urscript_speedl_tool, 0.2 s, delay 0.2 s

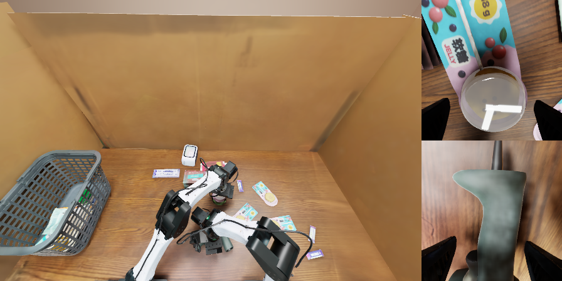R 16 887 220, 0 100 -1, -14 1 99, 75. L 58 834 439, 3 98 21, 98 2 -20, 87. Camera 913, 1 71 71, 100 -1 0

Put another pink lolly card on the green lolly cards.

speedl(in_tool([0.029, 0.031, -0.110, -0.16, 0.15, 0.00]), a=5) # right
rq_move(60) # right
speedl(in_tool([0.033, 0.007, -0.088, -0.04, 0.04, -0.02]), a=5) # left
rq_move(31) # left
